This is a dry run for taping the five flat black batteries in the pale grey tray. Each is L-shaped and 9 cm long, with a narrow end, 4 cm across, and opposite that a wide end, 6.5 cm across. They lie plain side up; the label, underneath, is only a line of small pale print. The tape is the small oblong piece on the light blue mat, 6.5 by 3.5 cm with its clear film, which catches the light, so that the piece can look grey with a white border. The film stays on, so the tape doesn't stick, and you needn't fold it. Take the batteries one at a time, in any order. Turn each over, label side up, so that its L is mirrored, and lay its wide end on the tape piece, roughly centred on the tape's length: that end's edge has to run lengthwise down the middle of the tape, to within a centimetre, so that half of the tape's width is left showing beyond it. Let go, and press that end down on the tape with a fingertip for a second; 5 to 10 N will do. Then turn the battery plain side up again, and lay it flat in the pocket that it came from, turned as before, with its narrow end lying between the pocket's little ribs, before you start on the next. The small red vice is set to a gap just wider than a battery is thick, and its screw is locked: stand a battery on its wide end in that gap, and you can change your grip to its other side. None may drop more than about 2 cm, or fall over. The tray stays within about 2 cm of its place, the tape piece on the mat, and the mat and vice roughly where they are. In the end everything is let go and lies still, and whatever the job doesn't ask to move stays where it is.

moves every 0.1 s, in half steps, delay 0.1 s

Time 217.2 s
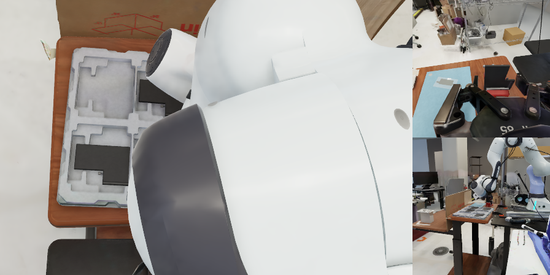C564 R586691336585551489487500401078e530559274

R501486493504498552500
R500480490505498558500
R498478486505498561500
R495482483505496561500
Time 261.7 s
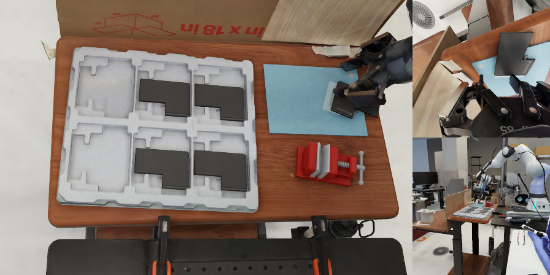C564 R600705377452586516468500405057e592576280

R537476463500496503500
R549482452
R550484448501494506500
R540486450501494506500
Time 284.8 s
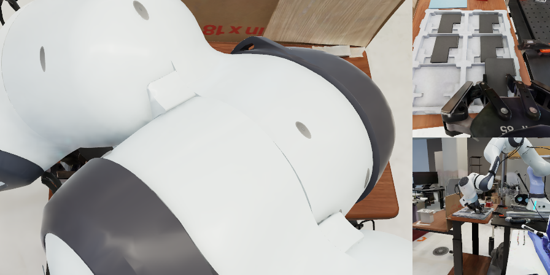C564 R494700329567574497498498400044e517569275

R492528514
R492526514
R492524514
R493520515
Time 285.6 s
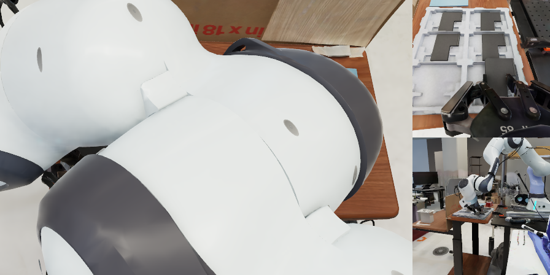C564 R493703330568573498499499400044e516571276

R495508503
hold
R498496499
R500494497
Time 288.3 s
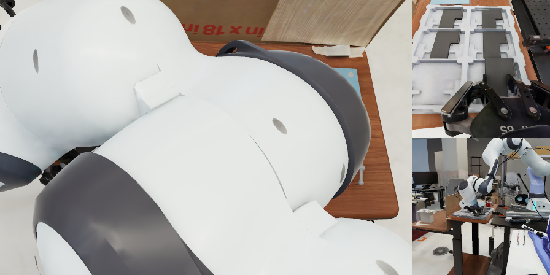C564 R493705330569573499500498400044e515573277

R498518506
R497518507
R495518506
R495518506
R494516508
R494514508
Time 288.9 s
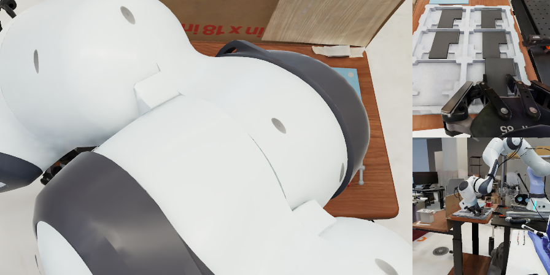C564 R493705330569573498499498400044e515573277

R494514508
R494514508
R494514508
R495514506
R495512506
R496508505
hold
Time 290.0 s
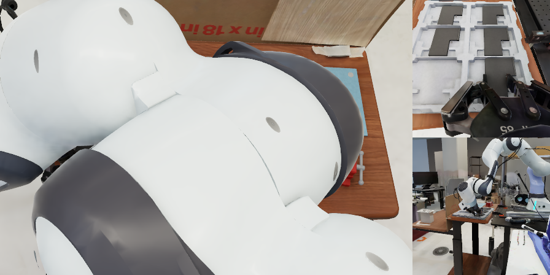C564 R493707331568573498499499400043e515574278

R500498500500498500514
R500496500500498500514
R503490497498500499508
R503476493
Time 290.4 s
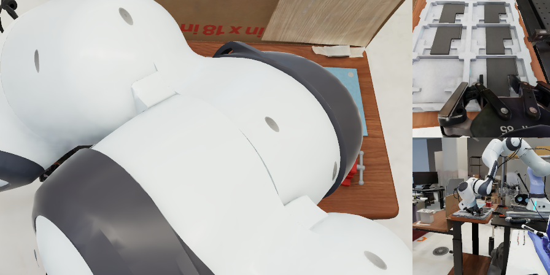C564 R492708332567574500500499400058e515574278

R503462493
R501438493
R498412490
R490380490
R485354483495500496500
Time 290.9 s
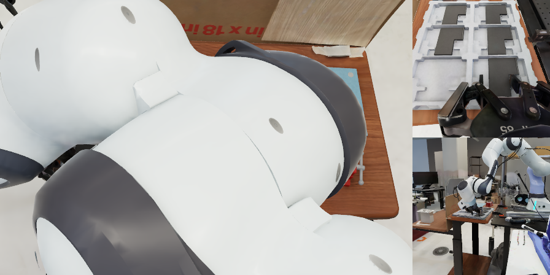C564 R491704334567575501500501400058e516572277

R475344477493500497500
R467346471493502497500
R468366469491502495500
R471386469491502495500
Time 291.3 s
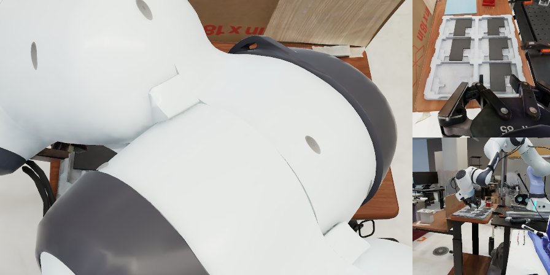C564 R486688335566575502501503400058e517566273

R481414469489502494500
R491434470488502496500
R500452472488502496500
R505460471490502497500
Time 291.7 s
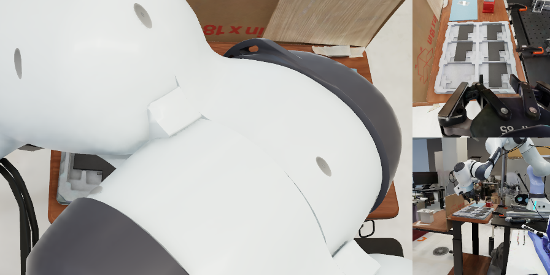C564 R482679335567574503501503400058e516564270

R508464471490502497500
R508464471490502497500
R508464471490502497500
R508464471490504497500
R507468475493502497500
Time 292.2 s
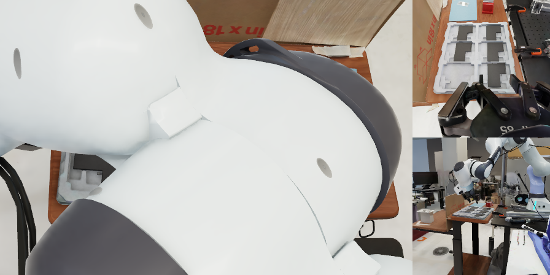C564 R482678334567574501501501400058e516563270

R505474484
R505486491
R505498494
R505506497
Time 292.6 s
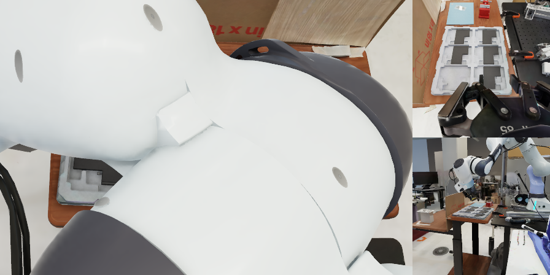C564 R482673331568573499500498400058e517562269

R505508497
R504508498
R502506501
R500504503
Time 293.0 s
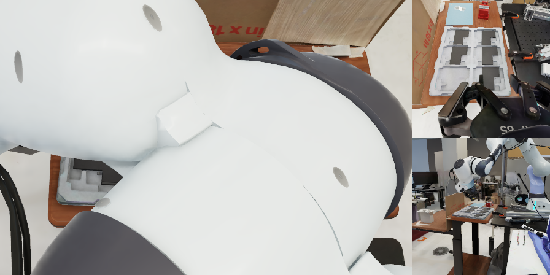C564 R483674330568573499500498400058e517562268

R499502504
R499502504
R499502504
R499502504
R499502504
R499502504
R499502504
R499502504
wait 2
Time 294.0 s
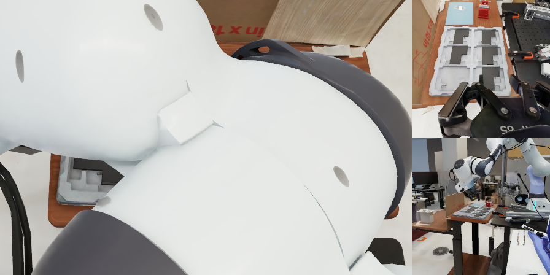C564 R483674331568573499500498400058e517562269

hold
hold
hold
hold
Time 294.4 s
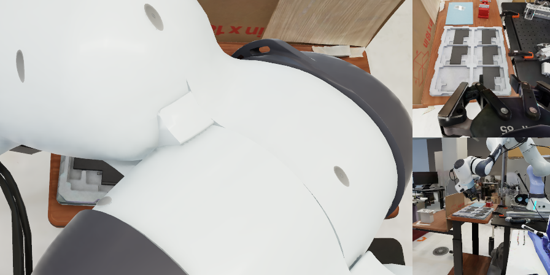C564 R483674331568573499500498400058e517562269

done
